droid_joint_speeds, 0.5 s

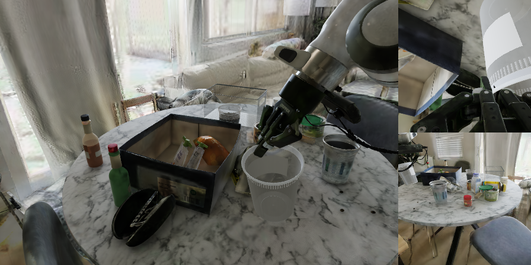R joints 61 -34 -63 -162 -7 164 -60, 436 98 198, 29 44 -85, -88 47 -6, 6. Camera 116 499 485, 72 -54 -44, -61 -79 -3

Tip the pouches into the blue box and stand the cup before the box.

[0.37, -0.17, -0.57, 0.03, 0.03, 0.14, -0.21, 1.00]
